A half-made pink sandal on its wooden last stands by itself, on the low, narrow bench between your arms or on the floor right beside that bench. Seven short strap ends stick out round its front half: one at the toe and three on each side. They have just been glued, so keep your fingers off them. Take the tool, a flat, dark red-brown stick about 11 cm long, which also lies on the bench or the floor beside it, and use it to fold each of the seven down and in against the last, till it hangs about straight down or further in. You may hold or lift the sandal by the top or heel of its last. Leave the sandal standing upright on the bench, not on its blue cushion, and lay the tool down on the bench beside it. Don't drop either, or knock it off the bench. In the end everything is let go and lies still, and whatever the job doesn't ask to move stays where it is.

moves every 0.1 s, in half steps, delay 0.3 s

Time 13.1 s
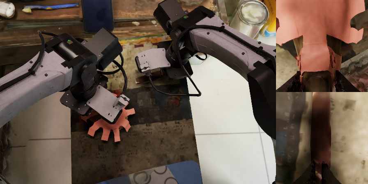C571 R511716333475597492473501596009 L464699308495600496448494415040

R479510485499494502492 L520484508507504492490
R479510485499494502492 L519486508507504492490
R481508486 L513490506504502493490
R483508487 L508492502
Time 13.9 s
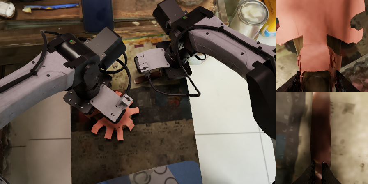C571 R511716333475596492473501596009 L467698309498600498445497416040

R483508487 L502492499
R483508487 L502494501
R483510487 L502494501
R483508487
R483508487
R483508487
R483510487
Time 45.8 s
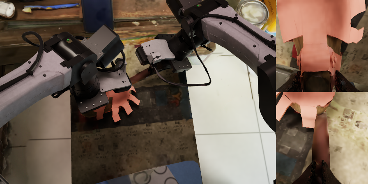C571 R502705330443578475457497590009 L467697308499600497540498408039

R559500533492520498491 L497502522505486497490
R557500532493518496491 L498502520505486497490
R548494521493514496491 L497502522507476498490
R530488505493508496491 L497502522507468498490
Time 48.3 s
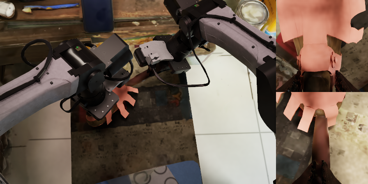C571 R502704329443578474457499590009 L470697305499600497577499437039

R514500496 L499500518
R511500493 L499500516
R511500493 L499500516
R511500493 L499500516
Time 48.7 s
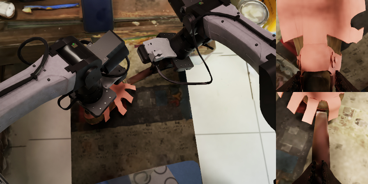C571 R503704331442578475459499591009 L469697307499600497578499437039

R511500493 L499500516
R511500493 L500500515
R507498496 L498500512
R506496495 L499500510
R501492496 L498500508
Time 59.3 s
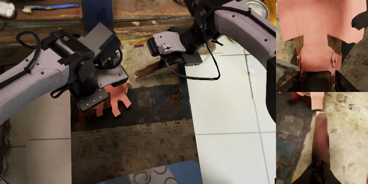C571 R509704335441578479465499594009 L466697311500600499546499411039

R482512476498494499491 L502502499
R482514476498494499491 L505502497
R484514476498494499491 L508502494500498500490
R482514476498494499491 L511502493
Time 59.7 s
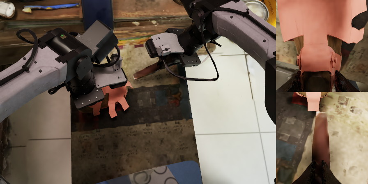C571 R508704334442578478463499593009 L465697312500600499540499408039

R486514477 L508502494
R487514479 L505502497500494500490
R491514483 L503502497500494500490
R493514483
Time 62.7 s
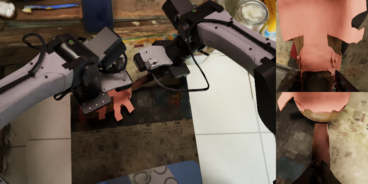C571 R502706328444578473457500591009 L467697309500600499544499410039

R500480500 L478500518500466500490
R500478500 L494500506500468500490
R500474500 L496500505500468500490
R500474500 L499500504500468500490
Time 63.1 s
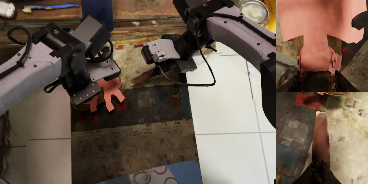C571 R506706331443578476462500592009 L461697315500600499556499417039

R502474501 L499500502500468500490
R501472502 L499500502500468500490
R501472502 L499500502500466500490
R498472501 L502500499500466500490
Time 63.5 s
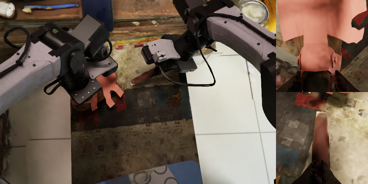C571 R506706331443578476462501592009 L461697315500600499568499426039

R494472498 L505500497500466500490
R490472497501496502491 L507500496500466500490
R487472494 L511500493500466500490
R487472494 L519500487500458500490
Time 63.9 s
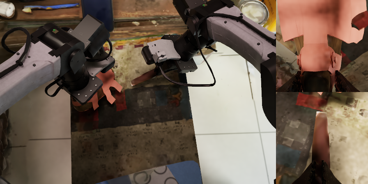C571 R506706331443578476462501592009 L461697315500600499579500438039

R489472495501496502491 L524500482500450500490
R490472497 L530500476500452500490
R491472495501496502491 L531500474500456500490
R483474487501492502491 L535500469500466500490
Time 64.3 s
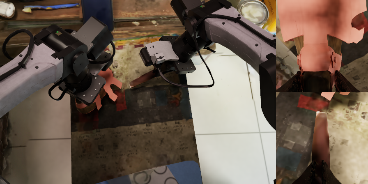C571 R505706330443578475461501592009 L464697313500600499588500453039

R475474480501490502491 L538500463500472500490
R472480475501488502491 L533500466500478500490
R473484477501490502491 L528500471500482500490
R477484480501490502491 L522500475500484500490
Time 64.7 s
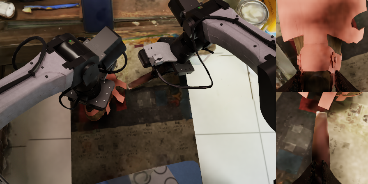C571 R503706328444578473459501591009 L469697308499600499595500468039

R480484483501492502491 L520500477500486500490
R486484490501494502491 L513500485500490500490
R491484495 L504500493500492500490
R496484501
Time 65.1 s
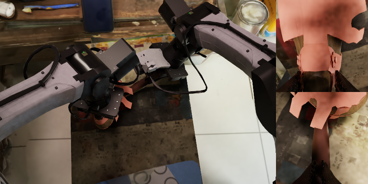C571 R500706324445578471454501589009 L474697303499600499597500475039

R498484501
R504484507501500502491 L491500508500500500490
R509484513501502502491 L486500512
R512484516501504502491 L483500516500504500490
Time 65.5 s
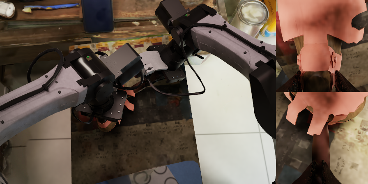C571 R499706323446578470453501588009 L475697302499600499597500477039

R513484519 L482500519500506500490
R515484519501504502491 L480500519500508500490
R516484522501506502491 L482500519500510500490
R516484522 L482500518500510500490
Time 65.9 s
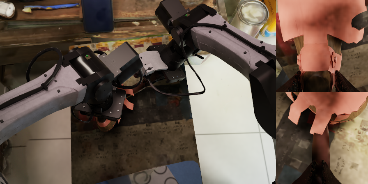C571 R499706323446578470453501588009 L474697303499600499597500478039

R511484518 L485500514500508500490
R509484513 L488500511500508500490
R505484510 L491500508500506500490
R505484510 L494500506
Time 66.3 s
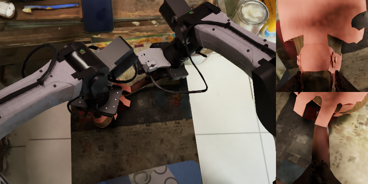C571 R501706325445578472456501590009 L472697306499600499597500475039

R505484510 L494500506
R505484510 L494500506
R504484507 L494500505
R501488504
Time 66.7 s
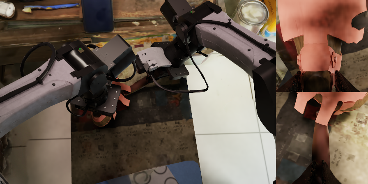C571 R501706326445578472456501590009 L472697306499600499597500474039

R500492500
R499494498
R499496498
R498496499
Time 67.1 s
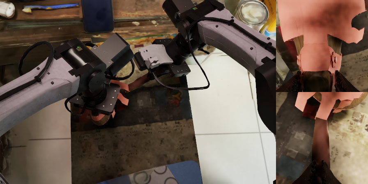C571 R502705327444578472456500590009 L471697306499600499596500473039

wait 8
R509498511500506500492 L483500514500504500490
R520498523500510500491 L468500530500508500490
R524484524500510500492 L466500529500508500490
R522472523500510500491 L475500522499510502490
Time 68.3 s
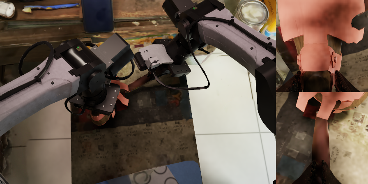C571 R502705327444578472456501590009 L471697307500600499596500472039

R508472509501504498491 L498500499499510502490
R498478493 L512500487500506500490
R487488479501494496491 L527500473500500500490
R481496471499492496491 L539500462499496502490
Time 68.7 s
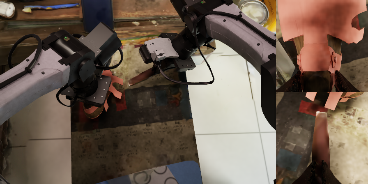C571 R505702331442577475460500592009 L466697311500600499596499472039

R481502473499492496492 L536500465
R484506478501494496491 L523500473501494502490
R491516487 L510500486499492502490
R496526493 L507500490500494500490
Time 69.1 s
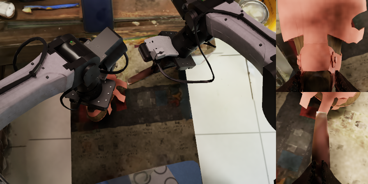C571 R503701329442577473458500591009 L471697307500600499595499470039

R493528488501496496492 L508500488500494500490
R488530484 L514500481499494502490
R484530476501494496492 L520500475499492502490
R479530473501492496491 L526500470502492501490
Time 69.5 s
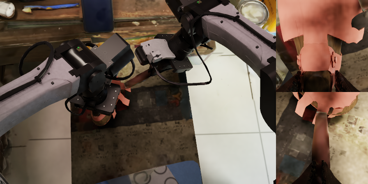C571 R502701328442577472457500590009 L471697306500600499596499473039

R484528476501494496492 L520500477
R488526484 L513500483
R493526489 L507500490
R493526489 L507500492
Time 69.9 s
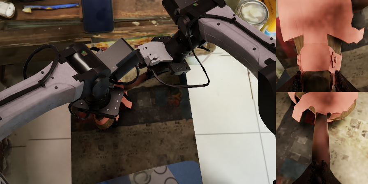C571 R500701326444577471455501589009 L474697303499600499597500477039

R510522507501504496492 L487500515502506501490
R528518525501510496492 L466500538502510501490
R531514528501512496492 L463500539502512501490
R517504513501506496492 L454498547502498501490
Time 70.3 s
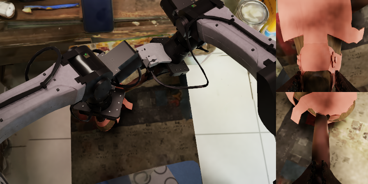C571 R500702326444577471454500589009 L474697303499600498597500478039

R501492498501500496492 L452498542500488500490
R488494486501496496492 L467498528500478500490
R483494480501494496492 L483498514500474500490
R484494483501494496492 L506498494500478500490
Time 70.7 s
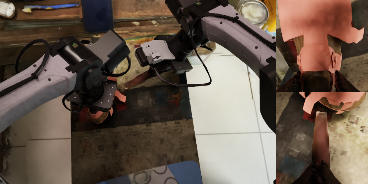C571 R502702328443577472457500590009 L468697309500600499598500479039

R491494487 L517498484500478500490
R491494487501496496491 L529500473500482500490
R486496483501496496492 L538498465500486500490
R488498484 L530498471500488500490
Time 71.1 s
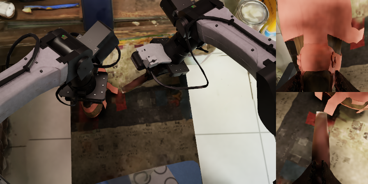C571 R500702325444577470454500589009 L466697311500600499600500491039

R491502487 L519500479500490500490
R496512493501498498492 L509498490500492500490
R499522496 L507498492500494500490
R496522493 L511498485
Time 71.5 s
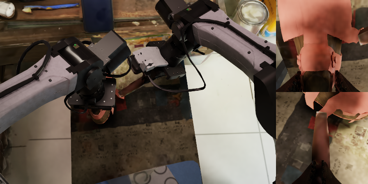C571 R498702323445577469452500588009 L470697307500600499600500496039

R491524487501496496492 L517498480500494500490
R487522481501494496492 L523498473500494500490
R484520478501494496492 L526498468500492500490
R488520484 L518498476500494500490
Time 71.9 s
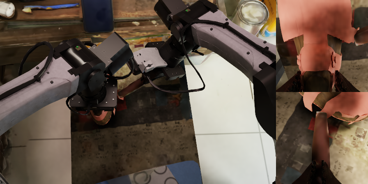C571 R497702323444577469451500587009 L471697306500600499600500498039

R495520490 L511500485
R497520495 L507498490
R497520497 L509498492
R503518503 L499498502
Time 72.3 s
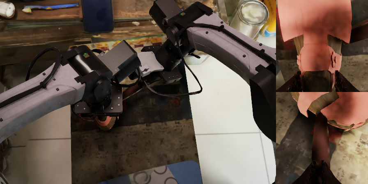C571 R496702320446577467449501586009 L473697303499600499600501501039

R506518508502502499492 L493498510501504498490
R511518512501504496492 L487498515501506498490
R513518512501506496492 L487498517501508498490
R514516515501506496492 L482498518500508500490
